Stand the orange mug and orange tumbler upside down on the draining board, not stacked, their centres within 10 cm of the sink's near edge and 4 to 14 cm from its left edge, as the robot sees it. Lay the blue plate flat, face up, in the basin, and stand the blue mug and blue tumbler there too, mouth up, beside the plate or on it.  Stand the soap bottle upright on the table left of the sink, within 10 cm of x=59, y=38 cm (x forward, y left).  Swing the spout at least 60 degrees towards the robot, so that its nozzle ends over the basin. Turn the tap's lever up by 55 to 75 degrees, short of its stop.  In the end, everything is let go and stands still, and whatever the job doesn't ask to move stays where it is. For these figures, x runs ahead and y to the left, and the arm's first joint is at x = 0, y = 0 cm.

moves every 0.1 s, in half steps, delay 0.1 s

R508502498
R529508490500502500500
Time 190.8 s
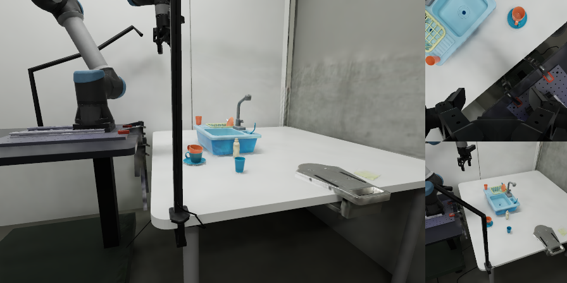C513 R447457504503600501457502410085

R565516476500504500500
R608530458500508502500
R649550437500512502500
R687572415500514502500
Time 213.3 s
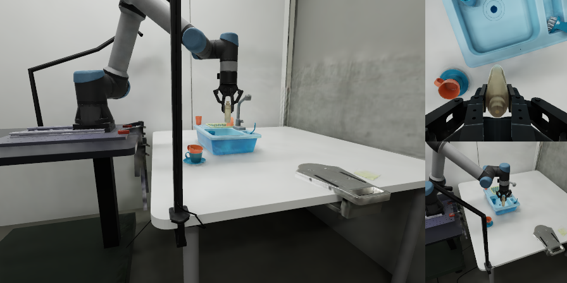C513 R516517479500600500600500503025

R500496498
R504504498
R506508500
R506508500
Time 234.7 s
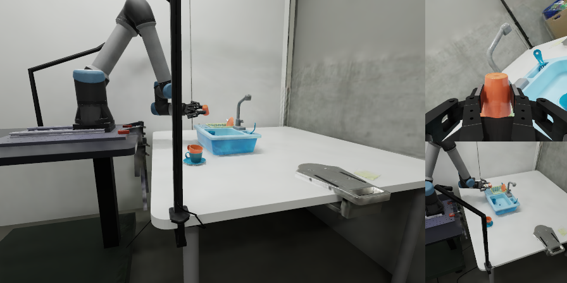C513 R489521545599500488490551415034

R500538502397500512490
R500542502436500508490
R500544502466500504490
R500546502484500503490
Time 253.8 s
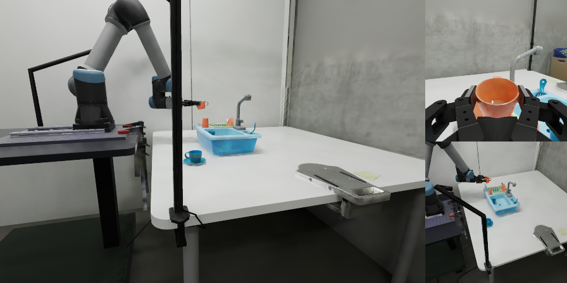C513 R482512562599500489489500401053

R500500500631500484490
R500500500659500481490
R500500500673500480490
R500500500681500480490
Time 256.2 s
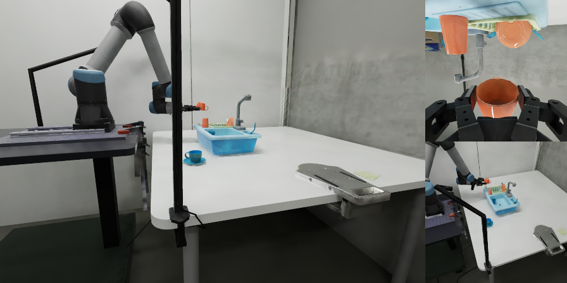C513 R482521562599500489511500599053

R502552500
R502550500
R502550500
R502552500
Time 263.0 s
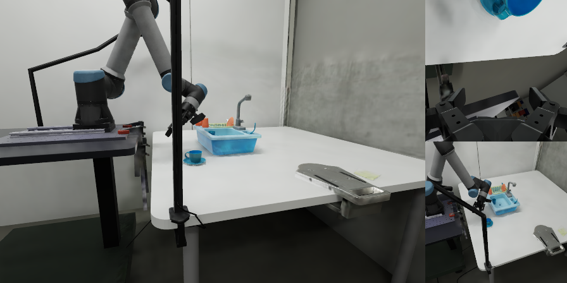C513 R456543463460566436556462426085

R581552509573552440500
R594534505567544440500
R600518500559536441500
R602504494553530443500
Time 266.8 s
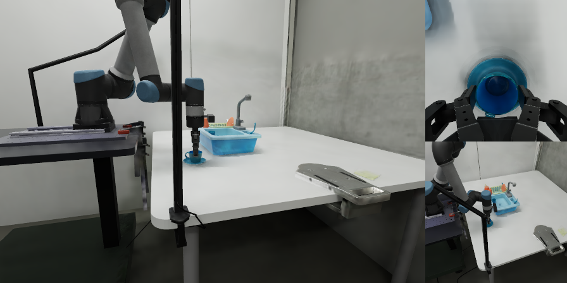C513 R482562462500600500510500400055

R498504500500500502460
R498504500
R498504500
R496504500
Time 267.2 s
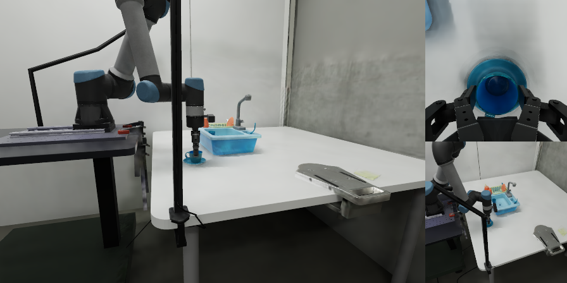C513 R482562462500600500510500400055

R496502500
R496504500
R496504500
R496504500
R496502500
R498462500
R496422500
R498384500
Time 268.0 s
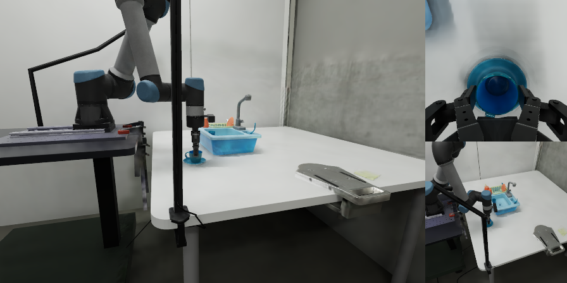C513 R482561462500600500510500400055

R498358500
R498344500
R500336500
R500372500
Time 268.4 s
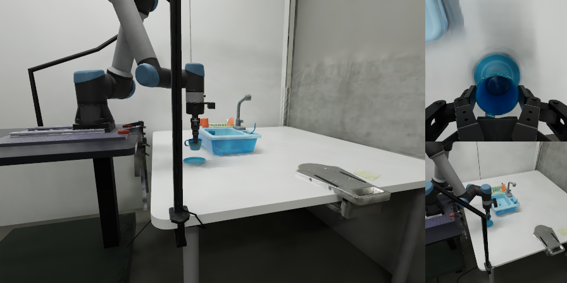C513 R482547462499600500510500400055

R500410500
R500446500
R500470500
R502486500
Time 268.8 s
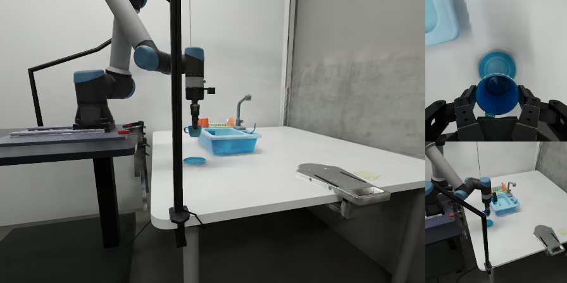C513 R482534462499600500510500400055

hold
R502506500
R502510500
R500510500
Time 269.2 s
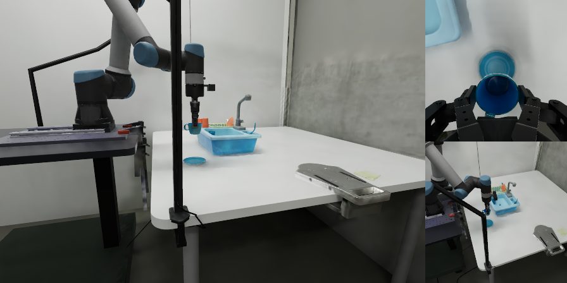C513 R482532462500600500510500400055

R500510500
R498508502
R498506502
R498504502
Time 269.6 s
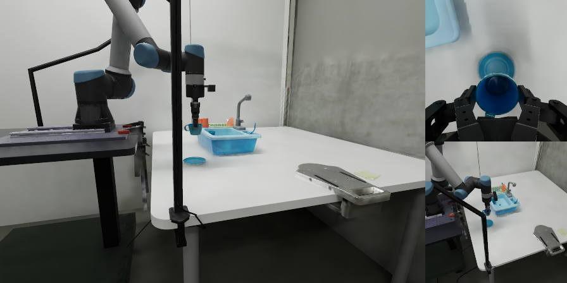C513 R482532461500600500510500400055

hold
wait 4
R502498502500494500490
R508498506500486500490
R517496509500476498490
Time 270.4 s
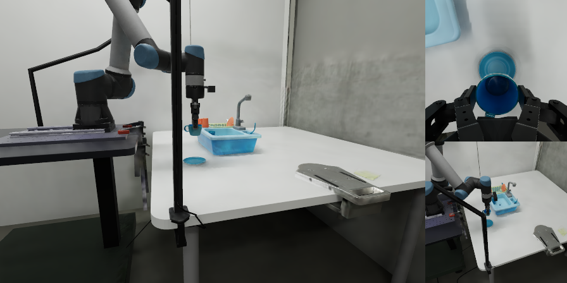C513 R482533462499600500510500401055

R525496513500466498490
R533496516500456498490
R539496522500446500490
R546496525500436500490
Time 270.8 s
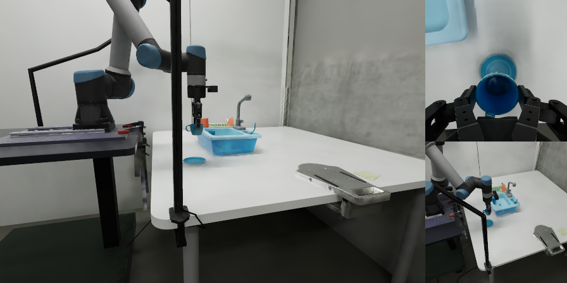C513 R484533463500600500523500403055

R552496531500428500490
R556496535500420500490
R560496541500414500490
R563494544500408500490
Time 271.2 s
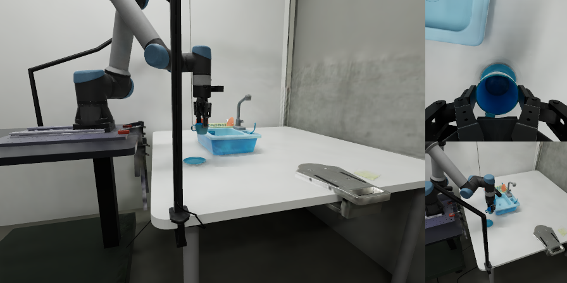C513 R490532467499600500549500413055

R565494550500402498490
R567494554500398498490
R569496558500394498490
R570496564500392500490
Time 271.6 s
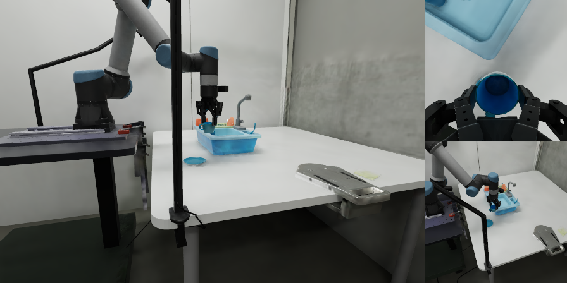C513 R497532473500600500579500439054

R570496568500390500490
R568498570500390500490
R566498572500388500490
R564498574500390500490
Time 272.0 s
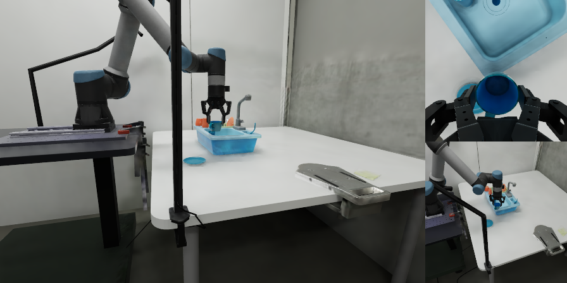C513 R505532481500600500598500480054

R562498577500390500490
R560498577500392500490
R556498577500396500490
R554498577500400500490
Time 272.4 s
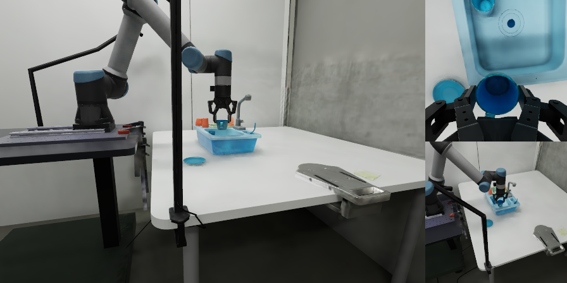C513 R512531490499600500597501525054

R550500575500404498490
R546500571500410498490
R542500568500416498490
R538500562500424500490
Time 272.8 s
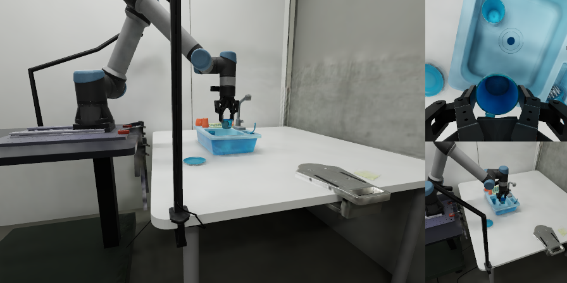C513 R518531499500600500579500561054

R531500558500432500490
R527500551500440500490
R522500543500450500490
R520500535500460500490
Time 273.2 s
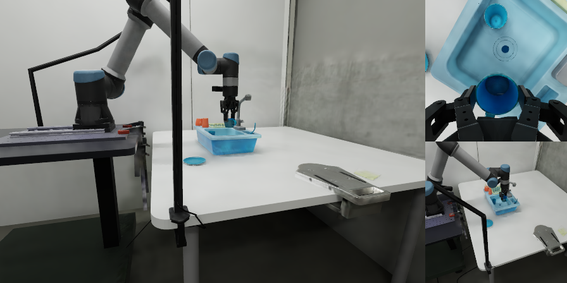C513 R521531506500600500558500581054

R515500525500470500490
R511500515500480500490
R509500510500488500490
R506500504
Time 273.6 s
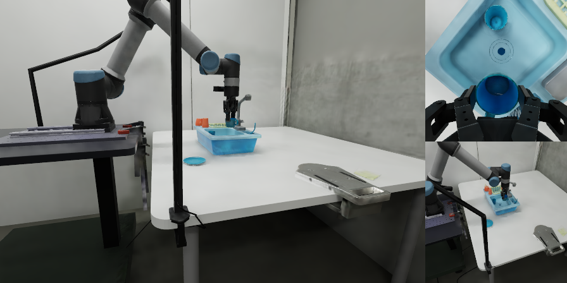C513 R523532509499600500546500589054

R504500502
hold
hold
hold
